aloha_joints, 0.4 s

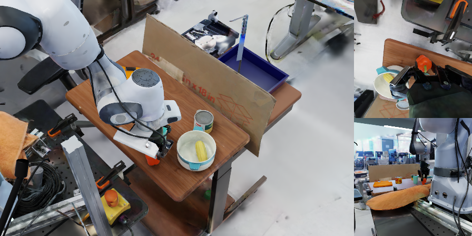R joints -10 23 -7 -139 9 163 -46, 456 -156 47, 0 0 -100, -35 94 0, 46. Camera 17 -771 1175, 41 46 -78, 75 -66 0
[-0.178, 0.407, -0.127, -2.433, 0.152, 2.850, -0.803, 0.52]

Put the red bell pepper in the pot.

[-0.145, 0.327, -0.165, -2.446, 0.130, 2.775, -0.743, 0.07]
